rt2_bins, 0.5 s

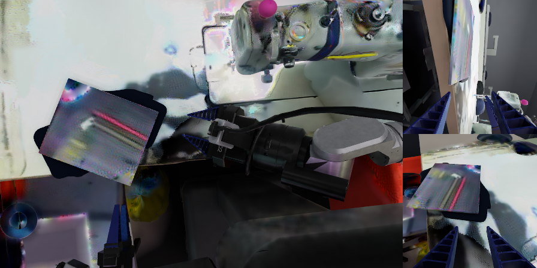R 206 170 86, 31 83 -45, 94 -35 1, 42. L 43 336 61, 98 -4 -20, 20 0 98, 59. Camera 171 180 705, 2 -6 -100, -10 -99 5

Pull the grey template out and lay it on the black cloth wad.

0 128 128 128 128 128 128 149 127 129 133 129 130 129 108
